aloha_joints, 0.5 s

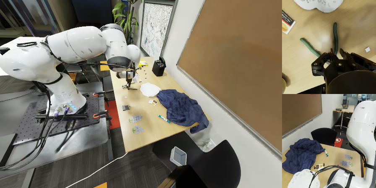R joints -19 71 40 -108 -82 142 -73, 474 247 18, -1 0 -100, -53 -85 0, 36. Camera 250 -507 754, 33 61 -73, 92 -37 10
[-0.331, 1.246, 0.693, -1.885, -1.432, 2.483, -1.276, 0.41]

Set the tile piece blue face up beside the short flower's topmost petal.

[-0.384, 1.181, 0.735, -1.956, -1.398, 2.469, -1.273, 0.41]
